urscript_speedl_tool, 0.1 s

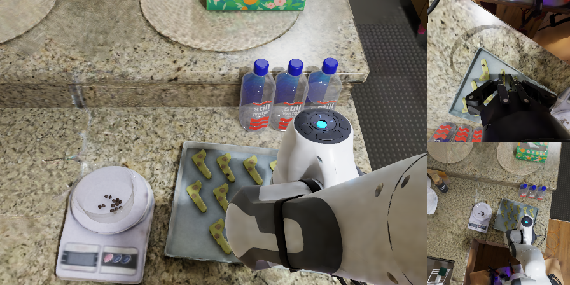R 138 783 357, 0 100 0, -92 0 -40, 21. Camera 812, 2 80 60, 100 -2 0

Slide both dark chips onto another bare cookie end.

speedl(in_tool([-0.002, -0.002, -0.008, 0.02, -0.56, 0.18]), a=5)
rq_move(220)
